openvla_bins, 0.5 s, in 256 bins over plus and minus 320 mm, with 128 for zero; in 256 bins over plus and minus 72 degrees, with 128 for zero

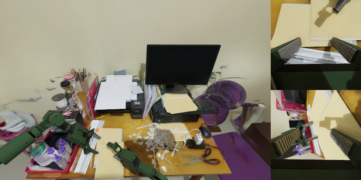R -141 348 754, -71 -1 70, 34 87 36, 85. L -232 355 818, 53 64 56, 6 62 -78, 85. Base. Camera 802, 0 -78 -63

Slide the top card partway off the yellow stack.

129 126 122 128 128 128 192 129 125 125 128 128 128 171 128 128 128
